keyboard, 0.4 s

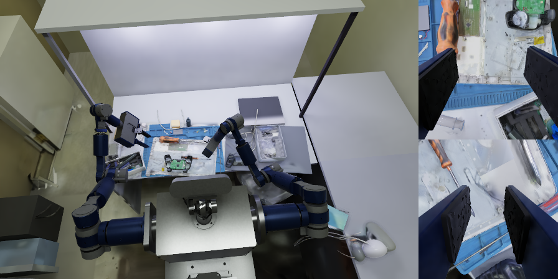R -16 1174 624, -23 96 18, 53 -3 85, 27. L -340 1119 645, 52 85 -1, -3 0 -100, 54. Camera 1258, -1 86 50, 100 1 0

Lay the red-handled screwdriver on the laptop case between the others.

R> d14 f3 w14 i3 e15 j3
